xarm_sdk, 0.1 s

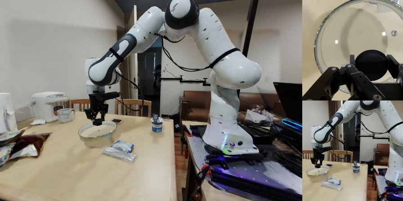R 658 14 128, 2 1 -100, 20 98 1, 55. Camera 272 508 387, 15 -96 -23, -99 -16 1
arm.set_servo_cartesian([657.7, 14.5, 128.3, 179.2, 1.1, 168.4])
arm.set_gripper_position(528)

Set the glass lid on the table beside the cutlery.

arm.set_servo_cartesian([704.0, -7.3, 119.2, 180.2, -0.1, 168.8])
arm.set_gripper_position(149)
